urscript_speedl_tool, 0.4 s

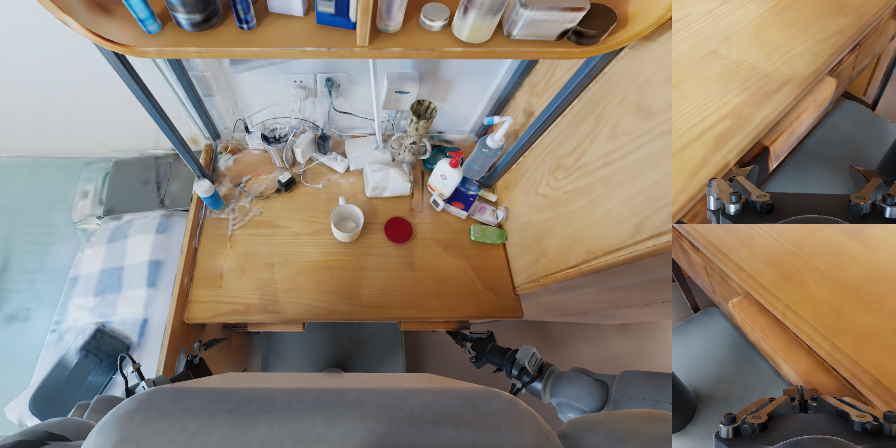R 305 877 43, -49 77 40, 64 1 77, 4. L -241 807 -9, 50 77 41, 64 0 -77, 89. Camera 834, 0 93 38, 100 0 0

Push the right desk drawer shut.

speedl(in_tool([-0.016, -0.055, -0.078, 0.01, -0.01, 0.01]), a=5) # right
rq_move(130) # right
speedl(in_tool([0.000, 0.000, 0.000, 0.00, 0.00, 0.00]), a=5) # left
rq_move(0) # left
